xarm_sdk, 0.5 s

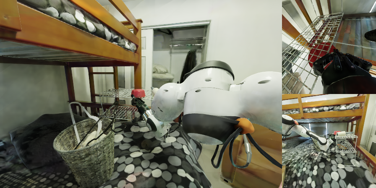R 809 152 369, 79 20 58, -38 90 20, 7. Camera 67 517 556, 85 -49 -20, -51 -86 0
arm.set_servo_cartesian([808.7, 152.5, 369.0, 18.8, 52.2, 37.7])
arm.set_gripper_position(66)

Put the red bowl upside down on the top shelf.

arm.set_servo_cartesian([813.5, 157.3, 365.7, 18.3, 52.7, 38.1])
arm.set_gripper_position(0)
